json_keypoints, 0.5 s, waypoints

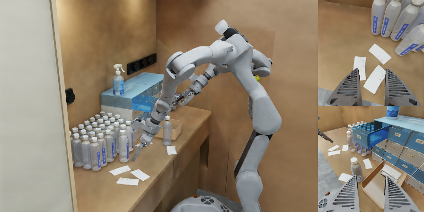R 260 -302 262, 67 36 -65, 48 -88 0, 77. L 462 250 132, 45 -3 -89, -8 -100 -1, 75. Camera 124 1776 991, 13 -93 -34, -99 -14 0
{"right": {"points": [179.0, -345.6, 339.5, 236.5, -259.6, 261.8, 282.6, -344.6, 261.9]}, "left": {"points": [408.7, 253.3, 238.8, 458.7, 202.5, 131.3, 466.1, 297.0, 131.8]}}

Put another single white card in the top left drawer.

{"right": {"points": [178.8, -345.7, 339.4, 236.3, -259.8, 261.7, 282.3, -344.4, 261.9]}, "left": {"points": [400.6, 296.1, 194.7, 455.5, 246.4, 88.7, 457.5, 342.6, 88.4]}}
